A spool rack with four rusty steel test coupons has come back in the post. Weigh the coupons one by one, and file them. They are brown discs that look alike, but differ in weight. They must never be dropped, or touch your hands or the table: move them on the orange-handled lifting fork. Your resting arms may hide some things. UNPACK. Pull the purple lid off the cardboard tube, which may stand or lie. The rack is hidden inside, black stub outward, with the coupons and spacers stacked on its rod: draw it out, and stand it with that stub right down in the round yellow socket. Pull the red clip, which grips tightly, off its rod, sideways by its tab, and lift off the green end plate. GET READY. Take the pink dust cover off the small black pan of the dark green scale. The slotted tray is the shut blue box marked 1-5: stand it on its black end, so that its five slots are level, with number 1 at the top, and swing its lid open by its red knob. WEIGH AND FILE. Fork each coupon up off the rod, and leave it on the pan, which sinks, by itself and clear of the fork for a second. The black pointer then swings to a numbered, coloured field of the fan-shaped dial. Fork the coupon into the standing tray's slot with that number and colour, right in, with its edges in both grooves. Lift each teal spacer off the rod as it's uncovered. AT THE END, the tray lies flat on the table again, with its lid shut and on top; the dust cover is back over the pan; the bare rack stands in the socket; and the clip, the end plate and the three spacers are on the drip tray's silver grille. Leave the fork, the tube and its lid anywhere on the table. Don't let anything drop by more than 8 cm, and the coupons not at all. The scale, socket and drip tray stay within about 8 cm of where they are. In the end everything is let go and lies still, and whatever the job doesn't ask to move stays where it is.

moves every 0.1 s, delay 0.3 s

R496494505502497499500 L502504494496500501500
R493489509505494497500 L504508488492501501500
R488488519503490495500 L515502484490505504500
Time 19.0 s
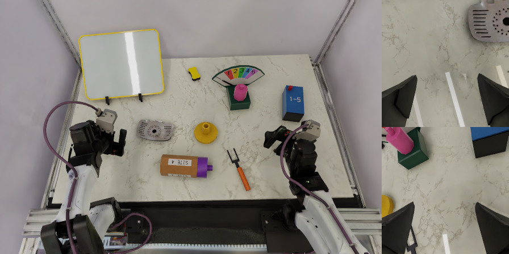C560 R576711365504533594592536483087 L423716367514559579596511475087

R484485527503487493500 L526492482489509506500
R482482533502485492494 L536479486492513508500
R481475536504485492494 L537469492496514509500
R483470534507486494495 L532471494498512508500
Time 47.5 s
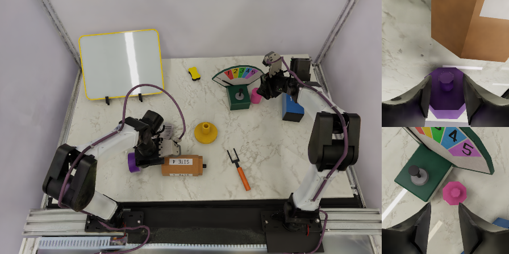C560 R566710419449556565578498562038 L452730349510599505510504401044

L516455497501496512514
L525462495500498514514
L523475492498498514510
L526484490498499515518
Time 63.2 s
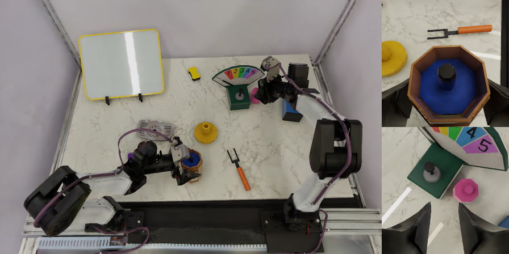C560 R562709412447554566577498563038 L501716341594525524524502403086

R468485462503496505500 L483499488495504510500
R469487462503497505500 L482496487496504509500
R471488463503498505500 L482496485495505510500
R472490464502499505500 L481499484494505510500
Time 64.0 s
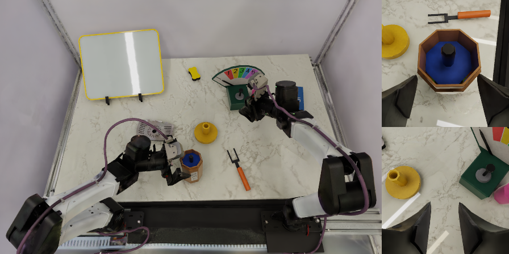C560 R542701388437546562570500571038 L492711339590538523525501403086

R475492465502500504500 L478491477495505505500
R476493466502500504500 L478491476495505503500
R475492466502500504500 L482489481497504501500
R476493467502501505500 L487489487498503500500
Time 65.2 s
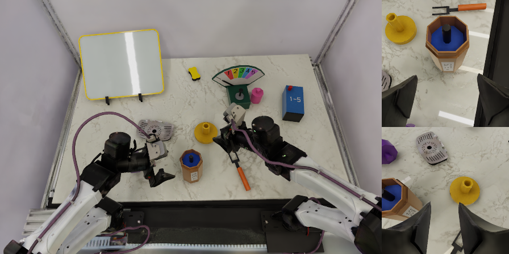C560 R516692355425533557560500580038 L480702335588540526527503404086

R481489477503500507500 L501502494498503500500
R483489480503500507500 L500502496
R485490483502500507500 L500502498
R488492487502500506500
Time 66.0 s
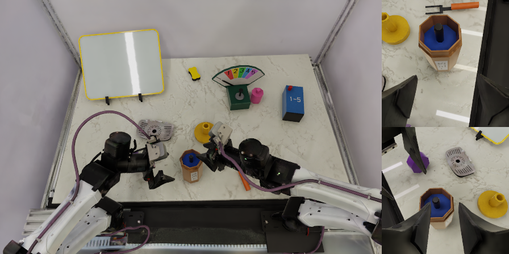C560 R503686340418524552553500585038 L480702333588541522524501403086

R496513496499500499500
R496513496
R496514496499500499500
R496514496
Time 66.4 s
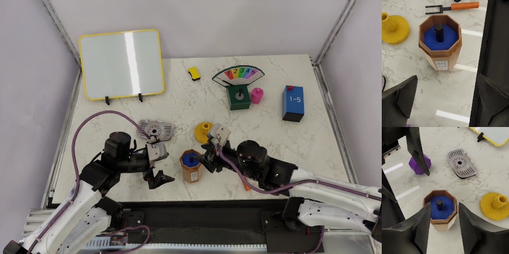C560 R502687340418524552553500585038 L480702333588541522524501403086

R498511497
R500508498
R500505499
R501505499
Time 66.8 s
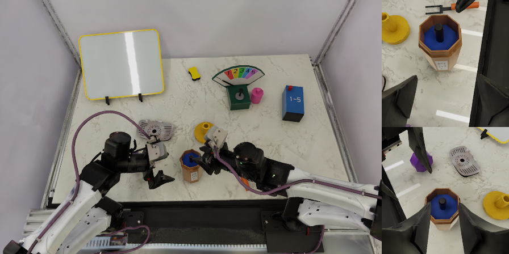C560 R501689339417526550552500585038 L480702333588541522524501403086

R501505499
R501506499
R500505499
R500502500
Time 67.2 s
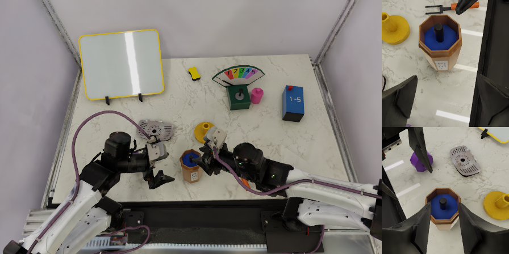C560 R501690339418526551552500585038 L480702333588541522524501403086

hold
hold
hold
hold
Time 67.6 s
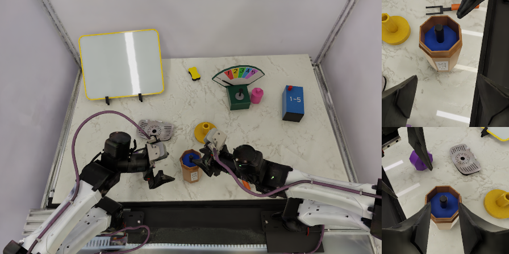C560 R501691338418525551553500585038 L480701333589541522524501403086

hold
R496499499500497501500
R492496498501496503500
R488501501501496503500
R487506505501497502500
R487510507
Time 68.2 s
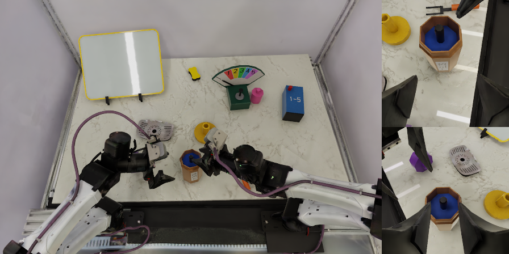C560 R500691338418525551553500585038 L480701333589541522524501403086

R490510507
R492505506
R495503505
R497503505501499501500
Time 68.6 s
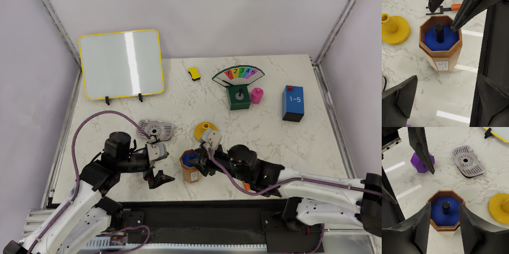C560 R497694339417525550552501586038 L480701333589541522524501403086

R498504505
R499506504500499499500
R499507504500499498500
R500506503
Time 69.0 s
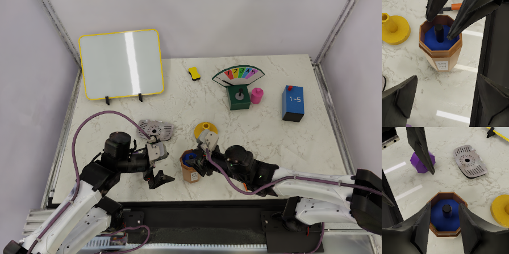C560 R495696340416524549551501586038 L480702333588541522524501403086

R500503503501500499500
R501500503
R501499503
R501500502
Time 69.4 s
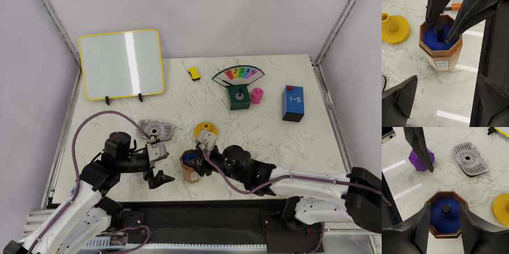C560 R494699341417526549551501586038 L480702333588541522524501403086

R501500502
R501500502
R501500502
hold
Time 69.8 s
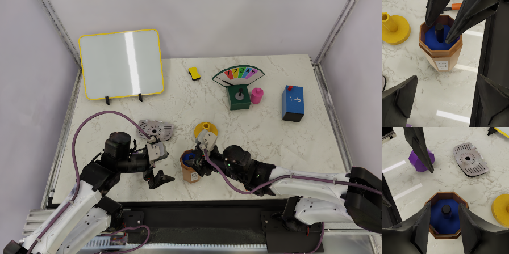C560 R494698341417525549551501586038 L480702333588541522524501403086

hold
hold
hold
R500500500500500499462
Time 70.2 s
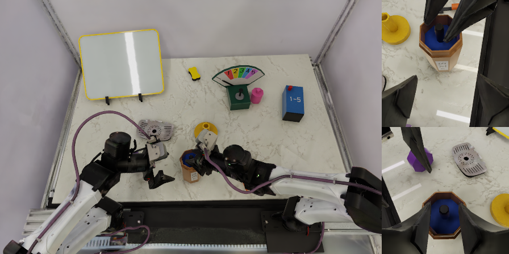C560 R495699341417525550552501586038 L480702333588541522524501403086

R500500500500500500462
R500500500500500500474
R500500500500500500488
R500500500500500500488
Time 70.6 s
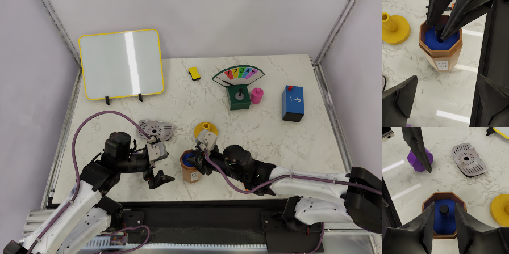C560 R495699341417525549551500586020 L480702333588541522524501403086

R500500500499500500488
R499496501500500501490
R498492501501501502490
R498491501
R498490501
R499478500
R500467500500500501490
R500455500
R500445500
R498435501503501506490
R498430501504501508490
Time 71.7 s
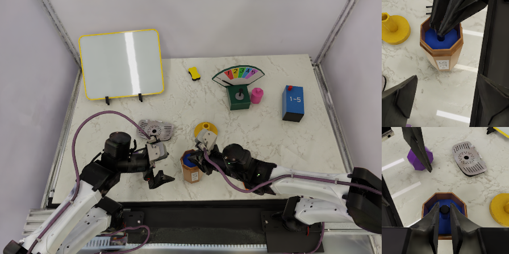C560 R495698341418528549551500586014 L480702333588541522524501403086

R498429501504501509490
R499430500504500508490
R498432500503500508490
R498435501503500507490
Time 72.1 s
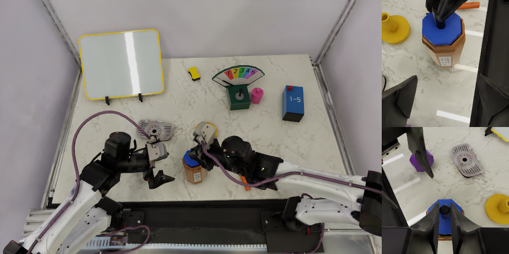C560 R495687341418531549551500586014 L480702333588541522524501403086

R499434501503501507490
R499434500503501507490
R497433501504501509490
R496433502505501511490
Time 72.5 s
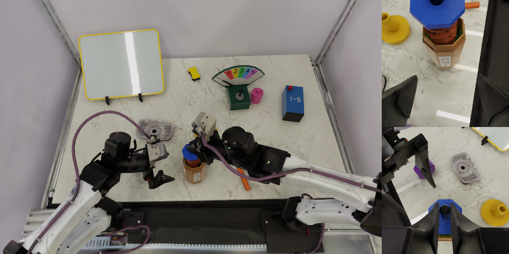C560 R495677341418531549551499586014 L480702333588541522524501403086

R495449502504500510490
R496463501504500510490
R497472501503500509490
R498474501503501508490
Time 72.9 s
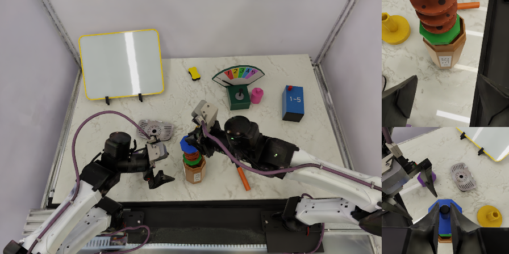C560 R494664342418528549551499586014 L480702333588541522524501403086

R498474501503501508490
R498474501503501508490
R498474501503501508490
R498474501503500508490
R498475500503500508490
R498475500503500508490
R498476501503501507490
R499481500502500506490
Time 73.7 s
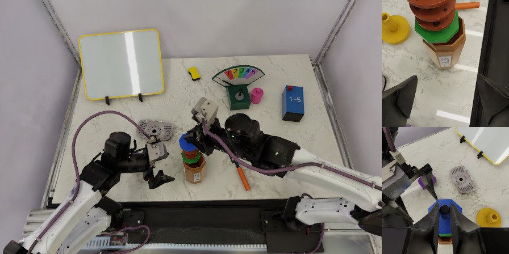C560 R494662342417527549551500586014 L480702333588541522524501403086

R500488499501500504490
R501496499
R501501499
R501502499
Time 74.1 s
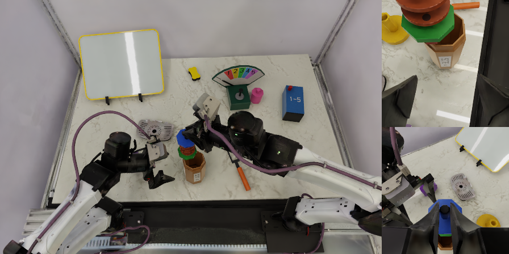C560 R493656342416520550551501586014 L480702333588541522524501403086

R501502499
R501502499
R501503500
R501503500
R501504500
R500504500
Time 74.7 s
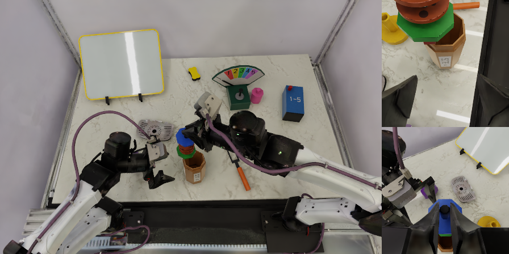C560 R493655342416520550551501586014 L480702333588541522524501403086

R500504500
R500504500
R500504500
R500504500
R500504500
R499498501499501503490 L502496502499498498500
R498493501498502508490 L503493504497497496500
R502492504496504515490 L505486509493492492500
R507491507494506521490 L507480513490488488500
R514495510492508525490 L509476517488485485500
R517496512491510527490 L508474520486483483500
R517496512491510529490 L508474522485482482500
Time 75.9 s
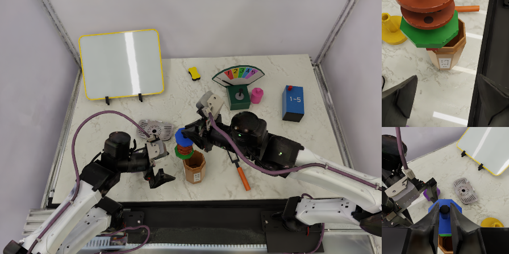C560 R493655342415516551552506585014 L481700333589539523527497404086

R517495512490510530490 L507474523485481482500
R518494513490511531490 L507474523485481482500
R519493514490511531490 L507473523485480482500
R520493514491512531490 L507473522485480481500
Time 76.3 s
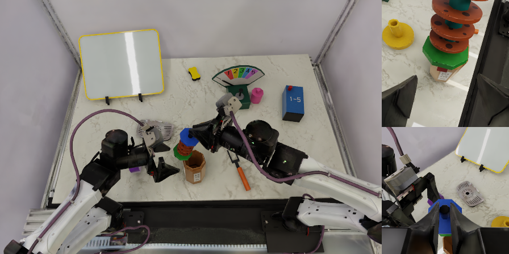C560 R499658345418504557557525579014 L483694337590530532538480410086

R521493514491512532490 L507474522485480481500
R522494514491512532490 L508474521485481481500
R523494514490512532490 L507474522485481481500
R524494514490512533490 L507473522485481481500
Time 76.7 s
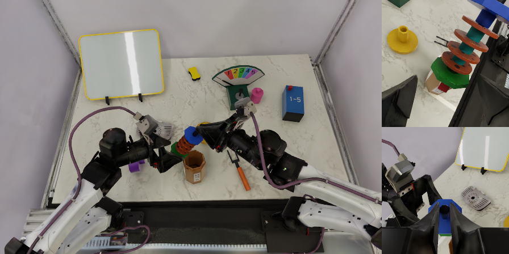C560 R505661348426491567556548568014 L485687343586521546550459424086

R525493513491511533490 L506470523486481481500
R526495513491511533490 L507467523487481480500
R527496513491511533490 L506463524488480480500
R526497512490512533490 L507457524489480479496
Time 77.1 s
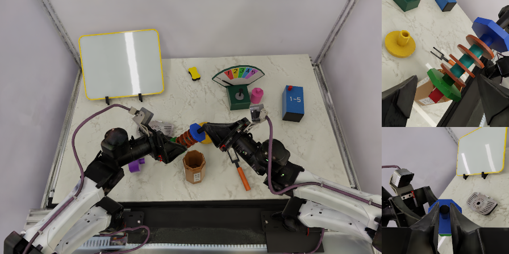C560 R510664351436484575551564557014 L487685347581518555554442439086

R526499512490511533490 L506454524490479478500
R525502512489511533490 L505455524490479478500
R525506513489511532490 L505457524490479479500
R524508512489510531490 L504458524490479479500
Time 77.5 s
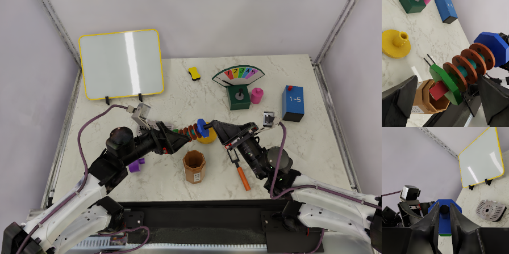C560 R518665355452476585536582544014 L489680352573517566553425461083

R524509512489511531490 L504457523490479479500
R524510511489510531490 L506457522491482479500
R524511510489510531490 L509457521492484480500
R523513509489510531490 L510466521495488486500
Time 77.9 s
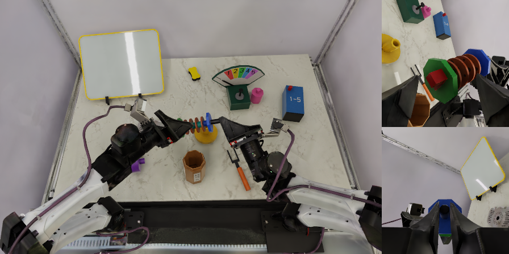C560 R523668358467475591522592533014 L492675356564516575547415477083

R522515509489509530490 L511475520497492491500
R515512505491506523490 L507481515499495494500
R512513504492505521490 L504483510501497495500
R510513503492505518490 L501480506502497495500
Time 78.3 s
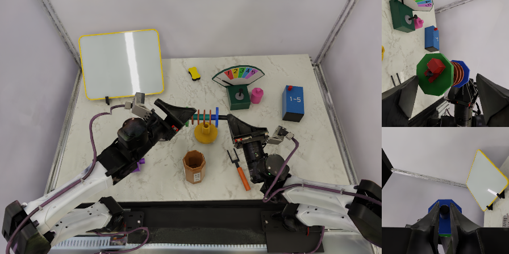C560 R530671362483478596502597523014 L495668362556514581538408490083

R509516504492504517490 L500478504503498496500
R506516503493503513490 L500478504504498496500
R504517503493502511490 L500480504504498496500
R504519504493502509490 L500484504503498497500
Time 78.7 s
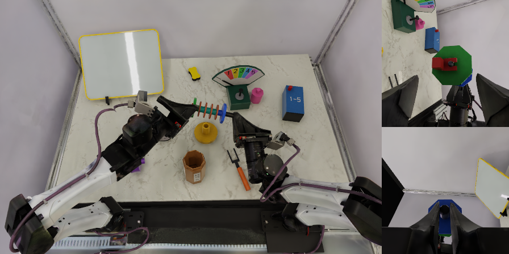C560 R535672364496482598483597517014 L496668364555516582537407494083

R504520504492502509490 L501490503502499498500
R503519504492502507490 L501493501
R502517504493502506490 L501497500
R501512503495502505490
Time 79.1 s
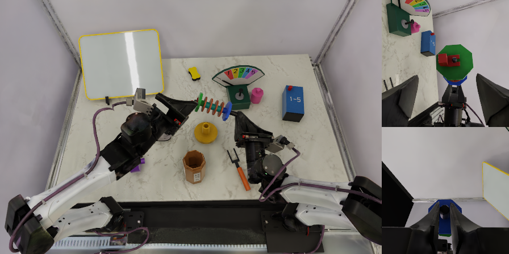C560 R537673365501485599472595514014 L496664365554513583534406492083

R500508502497501504490
R499506502498500503490
R498506501
R497506501
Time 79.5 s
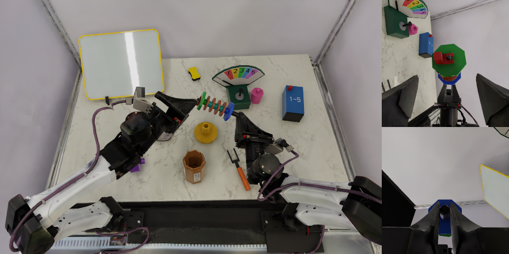C560 R538676365503489599469594512014 L496663365554512584534406492083

R497506501
R497506501
R497506501
R497506501
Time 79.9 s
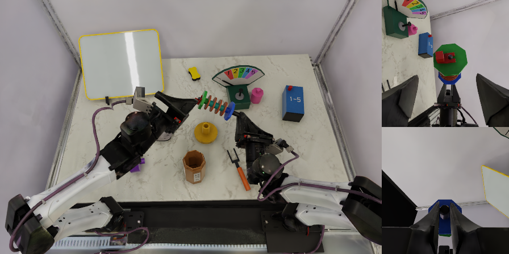C560 R538676365504489599467594512013 L496663365554512584534406491083

R498504501
R498502500
hold
hold
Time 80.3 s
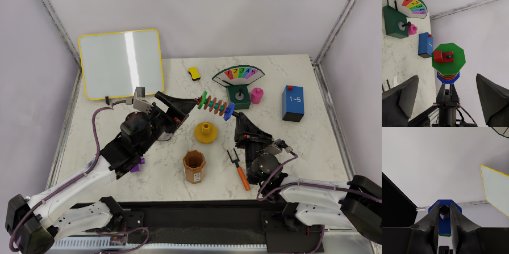C560 R538677366504490599466594510013 L496663365554512584534406491083

hold
L503496502501501498500
L507491503503503496500
L511494509503504496500
L515499514502504497500
L516502518501503499500
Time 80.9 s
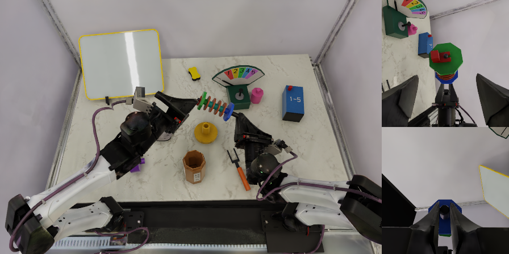C560 R538678366504491600467594510013 L496662365554510584533406491083

L514500520
L511494521
L509489520502500497500
L507488517502500497500
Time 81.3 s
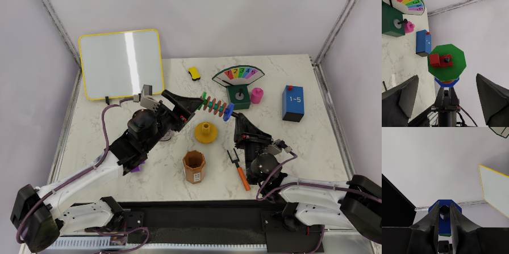C560 R538678366504491600467594510013 L502666369557512581533406491083

L505490514
L503492513
L502494512
L502494512501500499500
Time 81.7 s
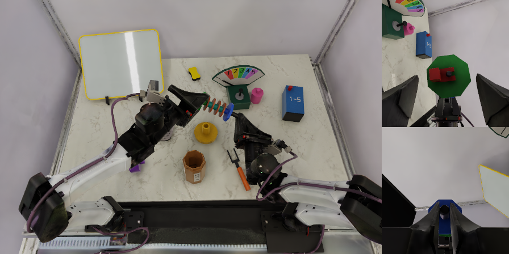C560 R538678366503491600467594510013 L505666373557512581532406491083

L501495510500499500500
L500496507
L498496506
L497498505
